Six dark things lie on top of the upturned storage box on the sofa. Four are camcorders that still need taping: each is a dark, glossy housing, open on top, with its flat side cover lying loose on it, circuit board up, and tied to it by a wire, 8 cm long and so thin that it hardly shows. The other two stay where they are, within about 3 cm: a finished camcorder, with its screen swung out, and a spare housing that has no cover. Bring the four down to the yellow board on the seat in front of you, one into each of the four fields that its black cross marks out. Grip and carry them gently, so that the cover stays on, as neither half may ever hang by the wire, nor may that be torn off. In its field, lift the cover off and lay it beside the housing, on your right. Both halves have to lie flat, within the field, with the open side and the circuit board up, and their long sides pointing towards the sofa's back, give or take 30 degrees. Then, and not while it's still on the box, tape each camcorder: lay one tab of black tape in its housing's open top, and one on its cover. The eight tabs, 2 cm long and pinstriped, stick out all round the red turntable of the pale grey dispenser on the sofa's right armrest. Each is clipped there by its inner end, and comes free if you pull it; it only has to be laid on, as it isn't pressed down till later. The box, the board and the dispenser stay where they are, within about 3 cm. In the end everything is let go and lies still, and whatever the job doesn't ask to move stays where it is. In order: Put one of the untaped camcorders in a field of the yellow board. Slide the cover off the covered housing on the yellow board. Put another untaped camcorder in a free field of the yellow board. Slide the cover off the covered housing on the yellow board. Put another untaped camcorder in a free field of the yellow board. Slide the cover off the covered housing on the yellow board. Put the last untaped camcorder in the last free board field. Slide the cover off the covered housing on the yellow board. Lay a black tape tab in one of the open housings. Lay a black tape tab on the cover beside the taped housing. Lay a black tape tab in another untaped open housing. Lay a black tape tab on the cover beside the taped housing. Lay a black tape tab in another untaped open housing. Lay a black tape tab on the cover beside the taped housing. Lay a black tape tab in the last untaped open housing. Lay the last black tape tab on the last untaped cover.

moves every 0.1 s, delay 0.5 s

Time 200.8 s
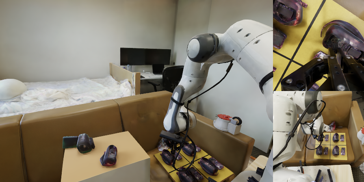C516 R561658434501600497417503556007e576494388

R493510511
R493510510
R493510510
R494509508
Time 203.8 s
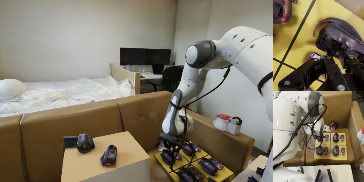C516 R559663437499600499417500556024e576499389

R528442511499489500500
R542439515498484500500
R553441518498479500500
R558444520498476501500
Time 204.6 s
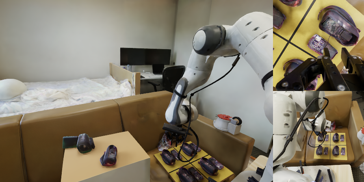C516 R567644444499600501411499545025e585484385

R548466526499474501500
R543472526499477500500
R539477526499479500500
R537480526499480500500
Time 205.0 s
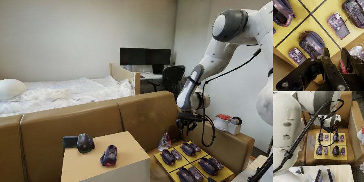C516 R586629450498600500402498520025e600475380

R538481527499480500500
R540482528500481500500
R530488522500486500500
R531490523500487500500
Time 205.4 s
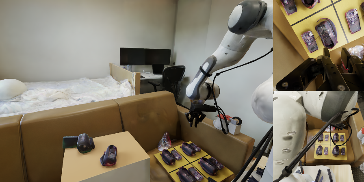C516 R601618456497600499400497496025e610470376

R533490524499486500500
R538489527499484501500
R532493525499487501500
R534496527500487501500
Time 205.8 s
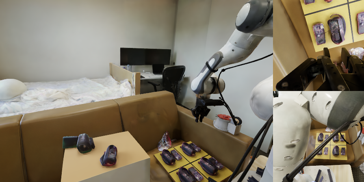C516 R612612462497600498403497477025e616470374

R536499528500486501500
R540499531500485501500
R534502528499488501500
R536502529499489501500
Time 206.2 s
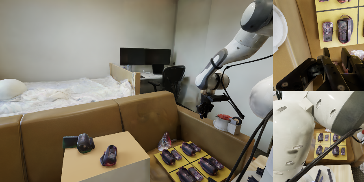C516 R621607466497600497407496465025e620470374

R538503530500488501500
R542502532500487501500
R536504528500490500500e514529515
R534509527500493500500e512532516
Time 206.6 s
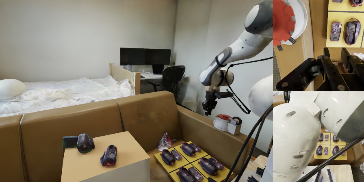C516 R632604471497600497413495451025e625473374

R530513524500495500500
R528515523499496500500
R524515519499497500500
R518518515
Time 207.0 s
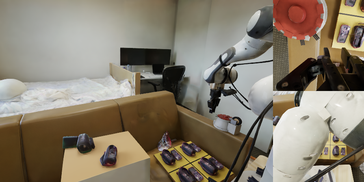C516 R641602476496600496419495442025e628477376

R514520512
R511521509
R510519508
R510518508
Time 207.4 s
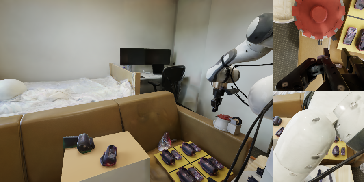C516 R647603480496600496422495438025e630481378

R511518508
R511518508
R511519508
R510516509
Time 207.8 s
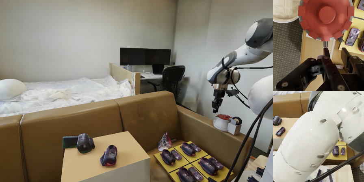C516 R648606480495600496422494437025e631484379

R510514510
R510511511
R510510511
R510510510
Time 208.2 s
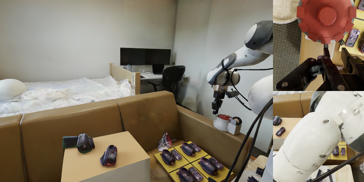C516 R648608480495600495422493438025e632486380

R510510510
R508510509
R505507507
R503504505
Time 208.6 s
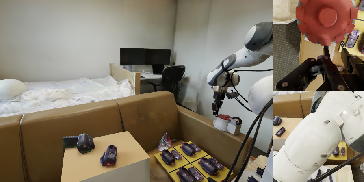C516 R648609480495600495422492438025e632487380

R501500503
R500498501
R499497500
R499498498
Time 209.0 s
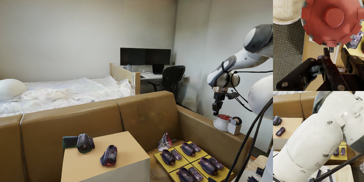C516 R650612482496600495422494437025e632489381

R499499497
R500499497
R500499497
R499499497
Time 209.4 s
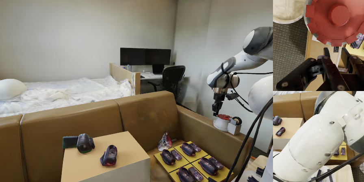C516 R651612483496600496422495437025e632491382

R499499497
R499499497
R499499497
R499499497
R499498497
R499498498
R499498498
R500498499
R500498499
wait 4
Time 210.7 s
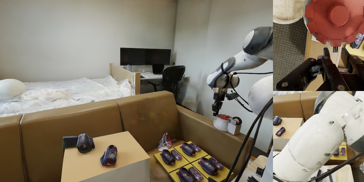C516 R651612483497600496422495437025e632490382

R500501500500500500476
R500500500500500500476
R500500501500500500479
R500500501500500500488
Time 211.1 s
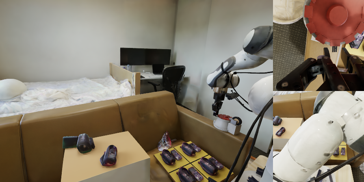C516 R651612482497600496422495437025e632490382

R500500501500500500493
R500500501500500500493
R495500506500500500493
R490499512
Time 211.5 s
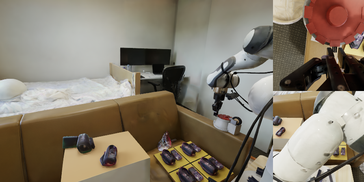C516 R651612482497600495422495437007e632490382

R481494510
R474489507
R464492499
R458495490
R456499484
R455504481501500500493
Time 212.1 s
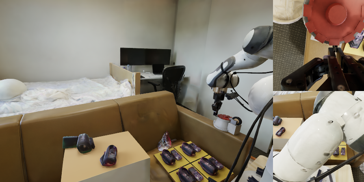C516 R649611483497600496422495437007e631489382

R456508480
R456510479
R469506484
R469507485
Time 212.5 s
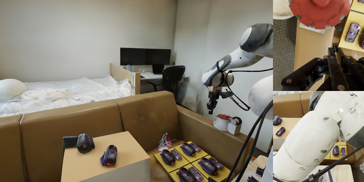C516 R638610483497600495422495438007e628487382

R468508486
R462512485
R470509489
R469511489501499498493
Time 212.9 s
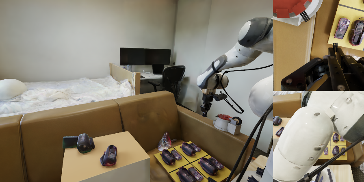C516 R625614478496600496422494438007e624483381

R469513489
R465516487
R474512491
R474514491502500498493
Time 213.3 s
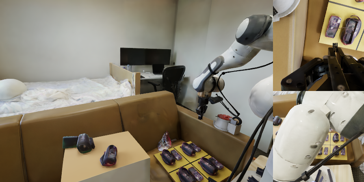C516 R615617473496600496422494438007e621481381

R473517492
R469522490
R476518493
R474522494
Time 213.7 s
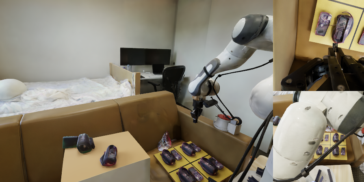C516 R605622469497600496422495437007e617481382

R473526495
R469532494
R476527497
R474529497502499499493e480518512
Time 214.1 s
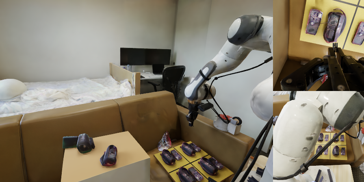C516 R596626465498600497422496438007e613481383

R473531498e478520513
R469535496
R475529498
R475531498
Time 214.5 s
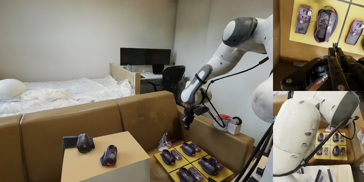C516 R588632461498600497422496438007e609483385

R475534499
R472538498502500499493
R478532502
R478537503
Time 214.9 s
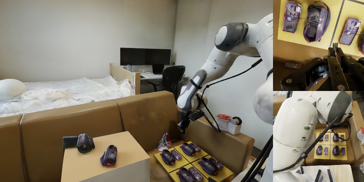C516 R580640458499600498422498437007e604487388

R480539505
R481540506
R483537506
R488536508
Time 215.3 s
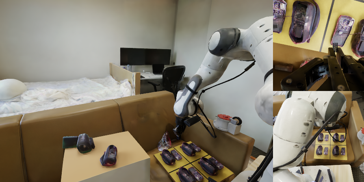C516 R573647454499600498422498438007e599491390

R492532510
R495529511
R497527511
R497524511
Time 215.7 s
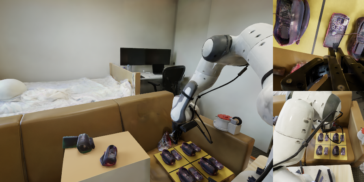C516 R568655452499600498422498438007e594497392

R497520510
R496518510
R496518509
R496519509
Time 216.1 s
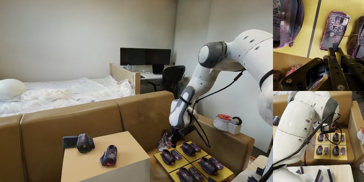C516 R567661452499600498422498438007e592502393

R496520508
R496518508
R497515508
R497512508
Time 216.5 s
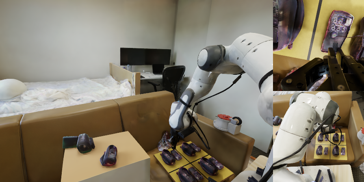C516 R567664453499600498422498438007e592505394

R497511508
R497510507
R497510507
R497510506
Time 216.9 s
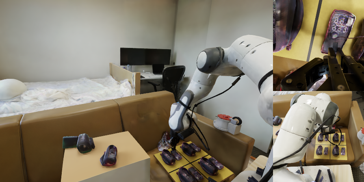C516 R567666453499600498422498438007e592507395

R498508504
R499504503
hold
hold
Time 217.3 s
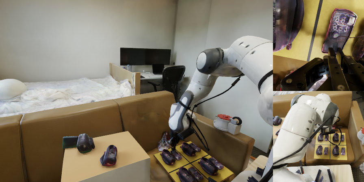C516 R567667454499600499422499438007e592509395

R501498499
R501498498
R501498498
R500498498
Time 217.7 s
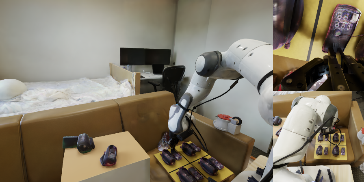C516 R566670455499600500422499437007e591511395

R500498498
R500498498
R500498498
R500498498
R500498498
R500498498
R500498498
R500498498
R500498498
R500498498
R500498499
R500498499
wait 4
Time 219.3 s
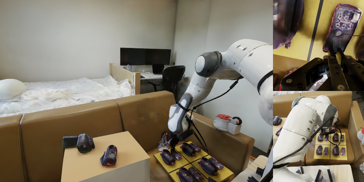C516 R566669455500600500422499437007e591511395

R500500500500500500523
R500500500500500500523
R500500500500500500522
R500500500500500500513
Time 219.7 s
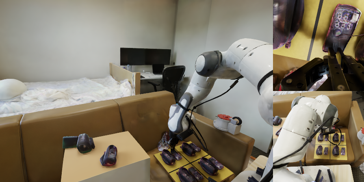C516 R566669455500600500422499437007e591511395

R500492500500500500505
R500484500
R505465501500499500500
R510450501500498500500
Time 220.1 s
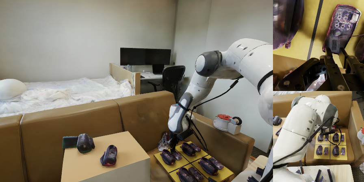C516 R566669455500600500422499437026e591510395

R523438501499494500500
R536433499498491500500
R545432498498488500500
R550434497498486501500
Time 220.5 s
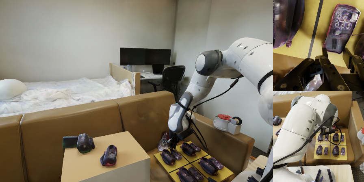C516 R566666455500600500422500437031e592507394

R551437497498485501500
R550439498498484501500
R550442499498484501500
R551444501498483502500
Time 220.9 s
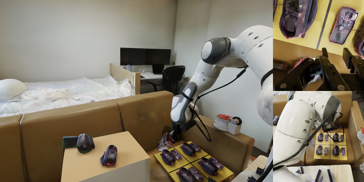C516 R574649458500600501426501433031e598494391

R552447502499483502500
R554449503499483502500
R555452504499483502500
R556454506499483503500
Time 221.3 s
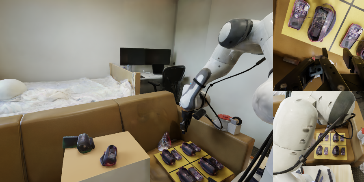C516 R592628459500600500436500423031e611479382

R549461507499484504500
R544468508499486504500
R539473511499487504500
R524482511500491504500
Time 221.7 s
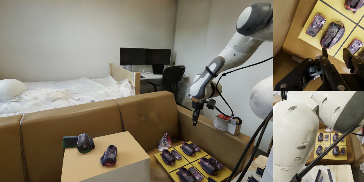C516 R608615460500600499448500415031e619472375

R524484513500491504500
R528484514500491504500
R535481515500490504500
R528484515501492504500
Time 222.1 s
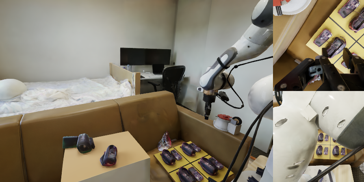C516 R624605460500600498461498408031e625468369

R531486515501492504500
R533487515500491505500
R538487516500490505500
R528490516501493505500
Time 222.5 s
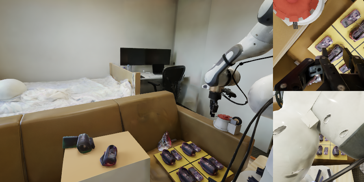C516 R634601461501600497468497405031e628467366

R530494518501493506500
R532498519501492506500
R538499521501491506500
R529501520501493506500
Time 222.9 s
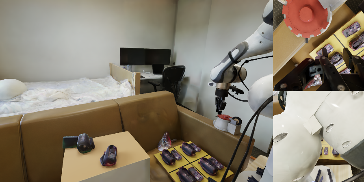C516 R647596462501600496477497403031e632467364

R532503520501493506500
R535504520501492506500
R539504521501491506500
R542514521502491506500
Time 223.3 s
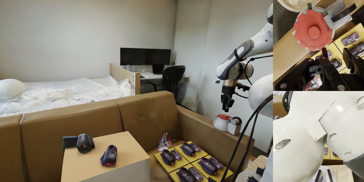C516 R656593463502600496483496402031e635468364

R541524521502491505500
R529525518502494505500e516534517
R519532517501495504500
R510533516501496504500
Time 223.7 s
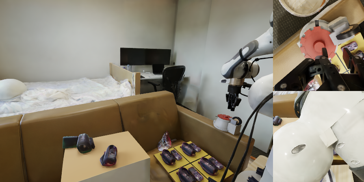C516 R666592464501600495490495401031e639472365

R505533517501496503500
R504529517502496503500
R505526516502497502500
R506523516503497501500
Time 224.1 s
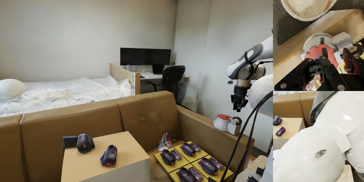C516 R676597465499600495495495400031e643478366

R506521516503498501500
R506517515503498501500
R506517515503498501500
R506517515504498500500
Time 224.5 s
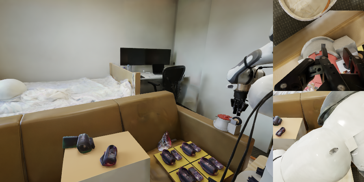C516 R676604466497600493497493400031e645482369

R506518515504498500500
R505518514503498500500
R505515513503498500500
R505512514503498500500
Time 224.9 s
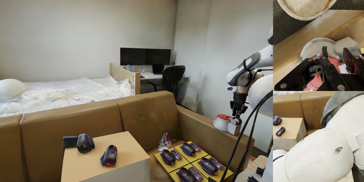C516 R676607466496600493497493400031e645485370

R506510514503498500500
R506509514503498500500
R506509514503498500500
R506509514503498500500
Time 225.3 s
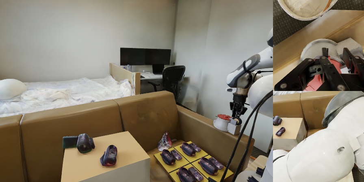C516 R676610466497600493498493400031e646486371

R505509512
R503507508
R501504505
R500500502
R499498500
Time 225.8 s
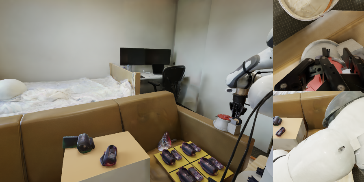C516 R677611467497600495499495400031e646487371

R499497499
R498497498
R498498498
R498498498
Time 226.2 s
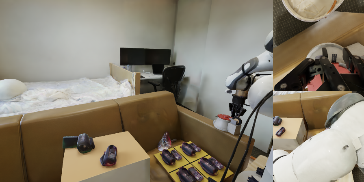C516 R678613470497600496500496400031e646490373

R498498498
R498498498
R498498498
R499498498
R499498497
R499498497
R499498497
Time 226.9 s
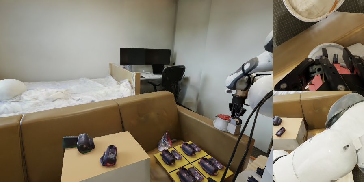C516 R678613470497600496500496400031e646490373

R499498497
R499499497
R499499497
R499500497
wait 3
